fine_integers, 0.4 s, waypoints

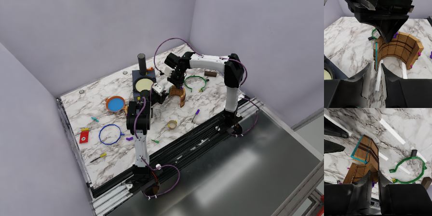R 347 -147 110, 24 13 -96, 68 -73 7, 12. L 351 -60 98, 21 -98 -3, -98 -21 -4, 23. Camera -183 311 940, 45 -29 -85, -54 -84 0
34727,-14677,10979,-28665,-11360,-4177,1198,35120,-6044,9821,13682,-11513,13744,2348

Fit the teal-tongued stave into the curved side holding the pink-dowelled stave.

34741,-14648,10976,-28659,-11367,-4190,0,34804,-5547,11286,13295,-11546,14007,2400
